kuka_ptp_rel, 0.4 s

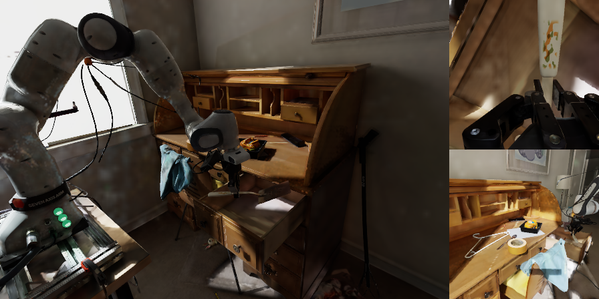R joints -23 41 -7 -115 7 161 28, 528 -312 160, 6 -6 -100, 88 47 3, 14. Camera -58 -791 666, 69 62 -38, 64 -76 -7

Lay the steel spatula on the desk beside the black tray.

PTP_REL {A1 1.13, A2 -7.48, A3 -1.44, A4 -2.11, A5 -1.42, A6 -5.00, A7 0.61}
GRIP(0.0)
